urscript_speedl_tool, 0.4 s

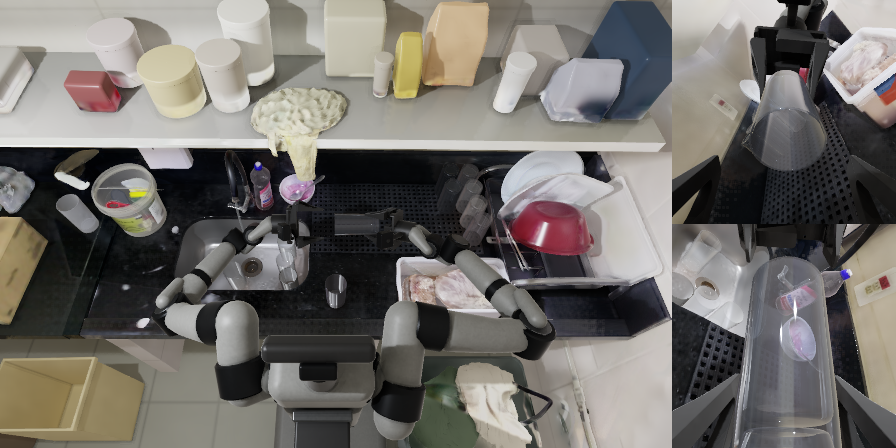R 91 1006 612, -86 33 39, 0 -76 65, 59. L -50 1004 614, 100 -1 -1, 0 71 -71, 81. Camera 1235, 0 85 52, 100 0 0

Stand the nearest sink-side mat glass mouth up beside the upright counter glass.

speedl(in_tool([0.000, 0.000, 0.000, 0.00, 0.00, 0.00]), a=5) # right
rq_move(205) # right
speedl(in_tool([-0.007, -0.001, 0.112, 0.00, -0.01, 0.00]), a=5) # left
rq_move(20) # left
